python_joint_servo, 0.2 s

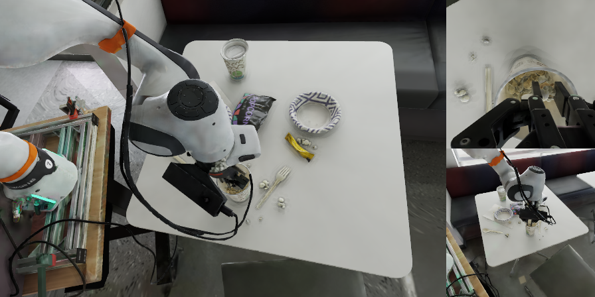R joints 3 20 -16 -129 12 148 -67, 524 -127 108, -1 1 -100, -69 72 1, 21. Camera 587 -370 733, -8 47 -88, 97 -14 -17
arm.servo_j([0.047, 0.345, -0.274, -2.246, 0.210, 2.577, -1.174])
arm.gripper.move(0.021)

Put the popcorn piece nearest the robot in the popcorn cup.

arm.servo_j([0.037, 0.394, -0.261, -2.206, 0.226, 2.593, -1.187])
